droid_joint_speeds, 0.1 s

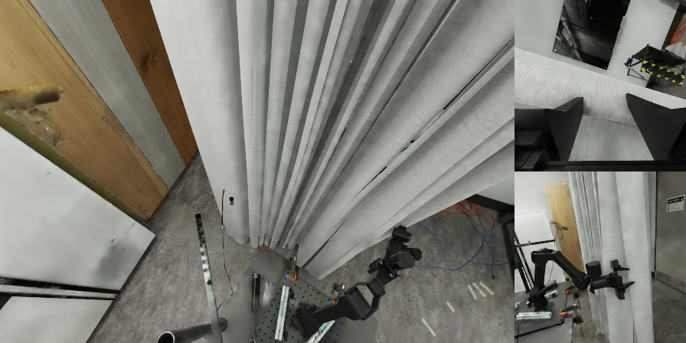R joints -28 117 65 50 -26 70, 531 -192 197, 100 -3 -3, -4 -33 -94, 59. Camera -38 193 1127, 43 28 -86, 54 -84 0

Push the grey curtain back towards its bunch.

[-0.06, 0.07, 0.09, -0.02, -0.05, 0.00, 0.35]
